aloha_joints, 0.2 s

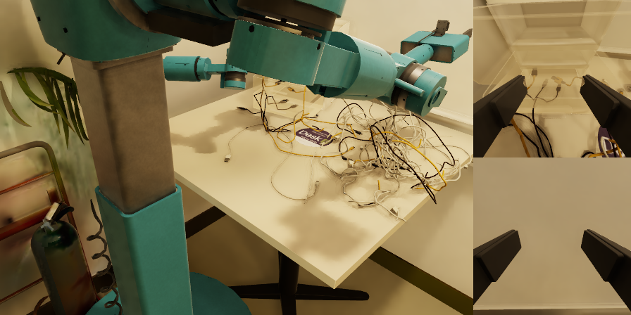R joints 160 -94 -82 1 4 -30 -19, 897 -254 318, 99 -4 15, -6 -99 11, 71. L joints -107 -103 150 -76 52 80 -78, 637 151 157, 86 21 -46, 24 -97 -1, 64. Camera -332 -653 616, 59 61 -53, 72 -69 0
[-1.870, -1.792, 2.626, -1.326, 0.907, 1.397, -1.356, 0.88, 2.792, -1.644, -1.433, 0.013, 0.073, -0.528, -0.332, 0.99]

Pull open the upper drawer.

[-1.860, -1.794, 2.634, -1.334, 0.915, 1.407, -1.358, 1.00, 2.792, -1.644, -1.433, 0.013, 0.073, -0.528, -0.332, 1.00]
